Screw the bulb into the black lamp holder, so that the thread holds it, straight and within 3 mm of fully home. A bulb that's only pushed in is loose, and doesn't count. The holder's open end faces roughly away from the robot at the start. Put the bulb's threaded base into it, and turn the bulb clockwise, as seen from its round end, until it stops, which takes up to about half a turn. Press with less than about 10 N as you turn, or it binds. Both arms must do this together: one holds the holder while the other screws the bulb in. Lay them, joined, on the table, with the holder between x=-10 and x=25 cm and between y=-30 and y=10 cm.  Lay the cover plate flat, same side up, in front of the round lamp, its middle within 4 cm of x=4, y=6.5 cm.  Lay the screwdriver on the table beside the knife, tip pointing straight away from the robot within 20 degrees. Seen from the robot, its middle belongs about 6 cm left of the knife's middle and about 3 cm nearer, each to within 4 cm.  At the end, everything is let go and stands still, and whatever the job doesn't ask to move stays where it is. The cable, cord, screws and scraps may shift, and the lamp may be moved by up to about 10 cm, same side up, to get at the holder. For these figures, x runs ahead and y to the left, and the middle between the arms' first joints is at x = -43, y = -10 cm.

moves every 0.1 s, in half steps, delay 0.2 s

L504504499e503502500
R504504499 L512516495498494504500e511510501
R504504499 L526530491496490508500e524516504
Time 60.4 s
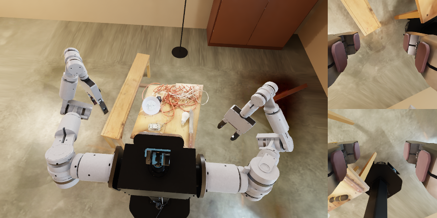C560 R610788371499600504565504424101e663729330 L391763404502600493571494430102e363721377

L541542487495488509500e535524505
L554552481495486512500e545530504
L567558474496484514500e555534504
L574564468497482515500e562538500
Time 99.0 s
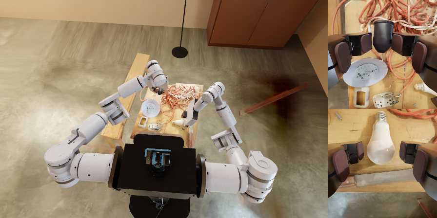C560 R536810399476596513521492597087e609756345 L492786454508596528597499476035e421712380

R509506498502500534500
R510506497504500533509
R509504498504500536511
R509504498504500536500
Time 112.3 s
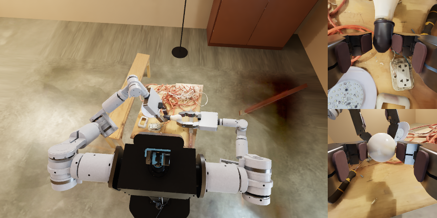C560 R528797401404521519526534590060e617783301 L504801406546588492486499401035e398745372

R500500500475506505500
R500498500475506505500
R497498500478506505500
R497500500475506505500
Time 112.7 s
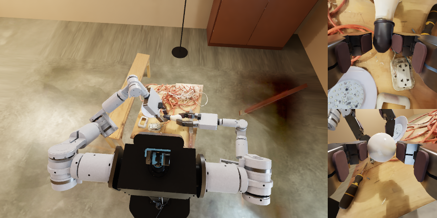C560 R528797401404521519528552581060e617783301 L504801406546588492486499401035e398745372

R500500500475506505500
R500500500475504505500
R499500498475504505500
R500500500475506505500
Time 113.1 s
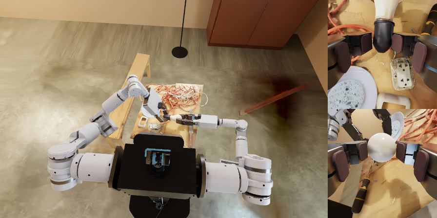C560 R528797401404522519529567568060e616783301 L504801406546588492486499401035e398745372

R500500500475506505500
R498500501487502503500
hold
hold
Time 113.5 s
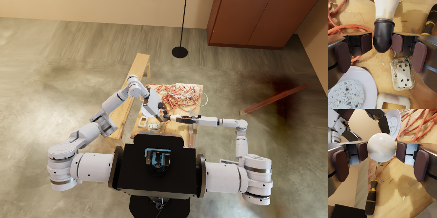C560 R528797401404522519529579554060e617783301 L504801406546588492486499401035e398745372

hold
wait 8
R500500500494502502500
R502500499488502502500
R503498500484504503500
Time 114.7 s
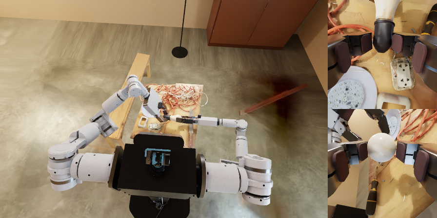C560 R528797401404521519528580553060e617783301 L504801406546589492486499401035e398745372

R500500500500500500500
R500500500500500500500
R501498502494502502500
hold
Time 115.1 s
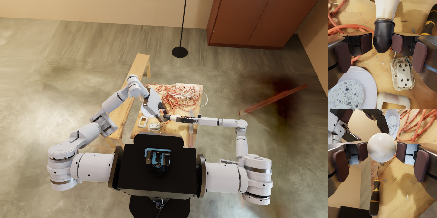C560 R528797400404521519528583548060e617783301 L504801406546588492486499401035e398745372

hold
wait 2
R500500500510498497500
R500500500523494494500
R498500501525494495500
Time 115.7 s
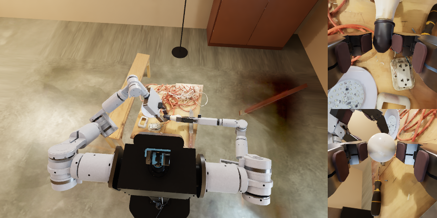C560 R528797401404521519528583548060e617783301 L504801406546588492486499401035e398745372

R498502501520496496500
R498502501512498498500
hold
R500500500496500501500
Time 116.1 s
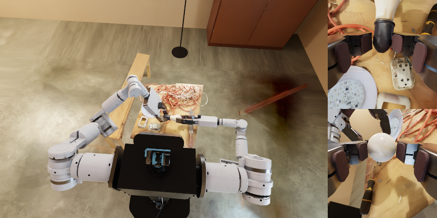C560 R528797401404522519529574561060e616783301 L504801406546589492486499401035e398745372

R500500500493502501500
hold
hold
hold
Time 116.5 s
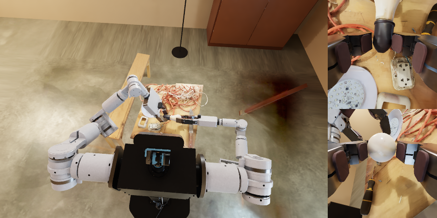C560 R527797401404522519529575560060e616783301 L504801406546589492486499401035e398745372

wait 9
R500500500496502501500
R500500500488502502500
R500500500483502504500
R500500500480506504500
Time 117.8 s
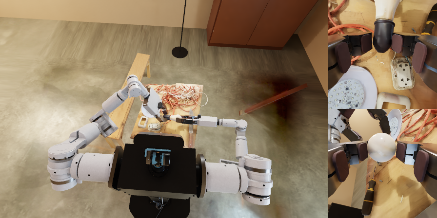C560 R527797401404522519529577557060e616783301 L504801406546589492486499401035e398745372

R500498500480506504500
R499498498478504505500
R500500500477504503500
R500500500500500500500
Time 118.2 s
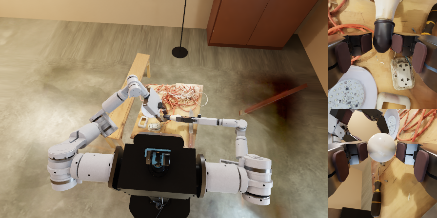C560 R527797401404522519528585544060e616783301 L504801406546589492486499401035e398745372

R500500500500500500500
R500500500491502502500
hold
hold
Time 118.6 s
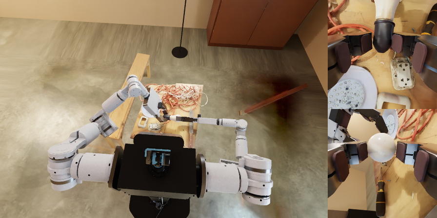C560 R527797401404522519528588539060e616783301 L504801406546589492486499401035e398745372

hold
R502500499493502501500
R502500499488502502500
R503500500484504503500
R503498500480506504500
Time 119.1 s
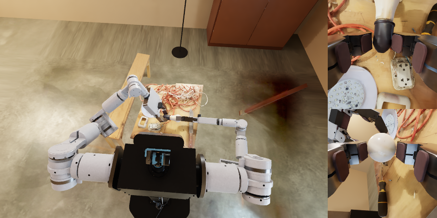C560 R527797401404522519527590535060e616783301 L504801406546589492486499401035e398745372

R502500499478504505500
R500500500477504503500
R501500502477506503500
R500500500480506504500
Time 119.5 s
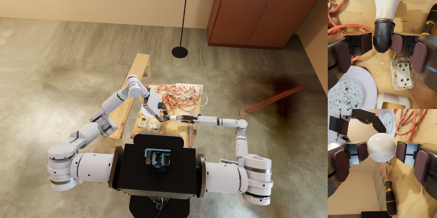C560 R527796400404521519525595520060e616783301 L504801406546589492486499401035e398745372

R500500500478504505500
R500500500478504505500
R500500500500500500500
R500500500500500500500
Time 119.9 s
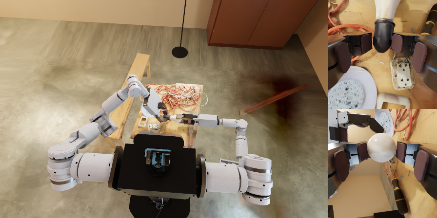C560 R527796400404522518522597503060e616783301 L504801406546588492486499401035e398745372

R501500502493502501500
hold
hold
hold
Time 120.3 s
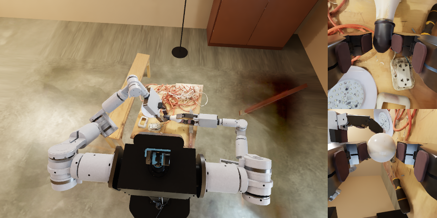C560 R527796400404522518522598501060e617783301 L504801406546588492486499401035e398745372

R500500500498500501525
R502500499500500500525
R504496499500500500517
R507496499500500500511
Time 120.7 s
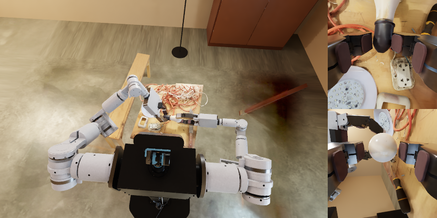C560 R527796401404522518522598501080e617783302 L504801406546588492486499401035e398745372

R517490499498500488500
R526482494495500478500
R539474494496500473500
R545472494497500471500
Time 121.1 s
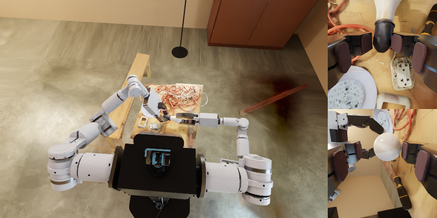C560 R529794400405527518527596499091e619782303 L504801406546588492486499401035e398745372

R546470496498500473493
R540470495497500474490
R533476496496500473493
R529480497497498471493
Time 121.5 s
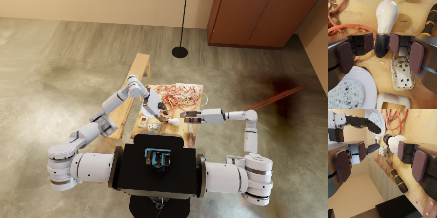C560 R538788398413546516546589495080e628776309 L504801406546588492486499401035e398745372

R523482499498498473494
R515484503497500474491
R507492499499500486500
R501496502
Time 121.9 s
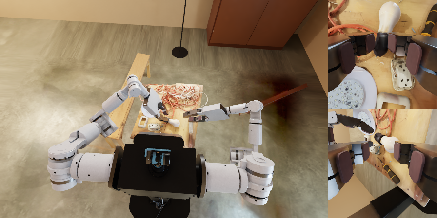C560 R543785397424564514563577492060e634769320 L504801406546588492486499401034e398745372

hold
hold
hold
hold
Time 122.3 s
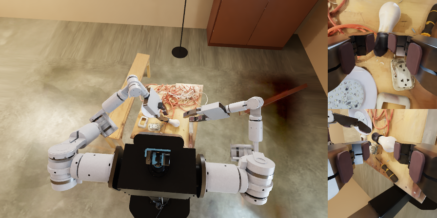C560 R543784397427567513566574492060e634766324 L504801406546588492486499401034e398745372

R500500500500500500505
hold
hold
hold
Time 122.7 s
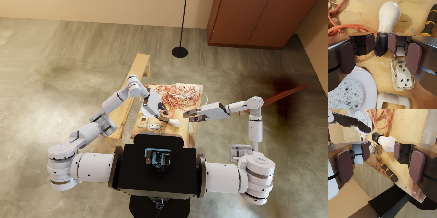C560 R543784397427567513566574492060e634766324 L504801406546588492486499401034e398745372

hold
hold
hold
hold
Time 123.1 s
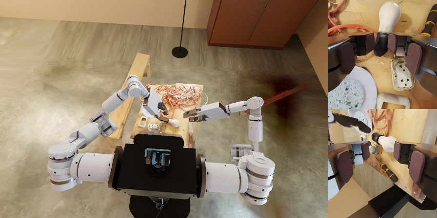C560 R543784397427567513566574492061e634766324 L504801406546588492486499401034e398745372

hold
hold
hold
hold
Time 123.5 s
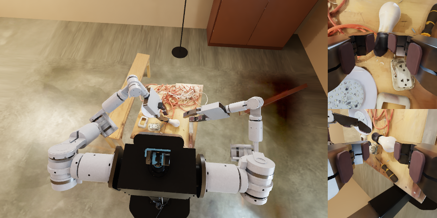C560 R543784397427567513566574492061e634766324 L504801406546588492486499401034e398745372

hold
hold
hold
hold
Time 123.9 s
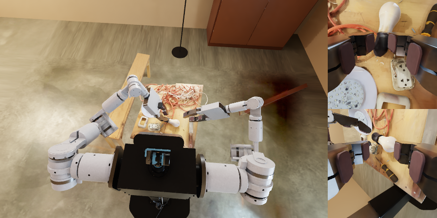C560 R543784397427567513566574492061e634766324 L504801406546588492486499401034e398745372

R500500500500500500505
hold
hold
hold
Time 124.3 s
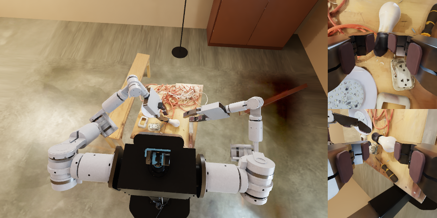C560 R543784397427567513566574492061e634766324 L504801406546588492486499401034e398745372

R500500500500500500505
hold
hold
hold
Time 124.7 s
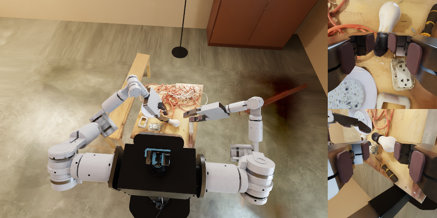C560 R543784397427567513566574492061e634766324 L504801406546588492486499401034e398745372

hold
hold
hold
hold
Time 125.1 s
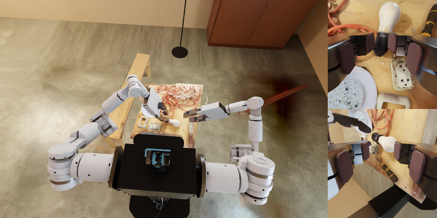C560 R543784397427567513566574492061e634766324 L504801406546588492486499401034e398745372

R500500500500500500505
hold
hold
hold
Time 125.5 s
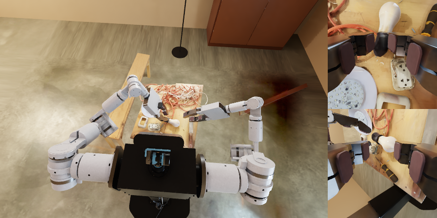C560 R543784397427567513566574492061e634766324 L504801406546588492486499401034e398745372

hold
hold
hold
hold
